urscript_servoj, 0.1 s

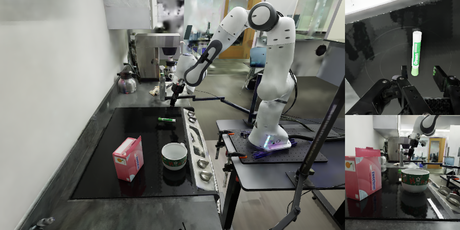R joints -51 11 25 -138 -4 163 -10, 510 -236 116, 24 -6 -97, 25 97 0, 41. Camera 533 835 670, -2 -86 -50, -100 2 0
servoj([-0.8946, 0.1974, 0.4341, -2.4069, -0.0761, 2.8411, -0.1667])
rq_move(132)

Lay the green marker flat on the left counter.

servoj([-0.8768, 0.2181, 0.4180, -2.4393, -0.1068, 2.8861, -0.1457])
rq_move(130)
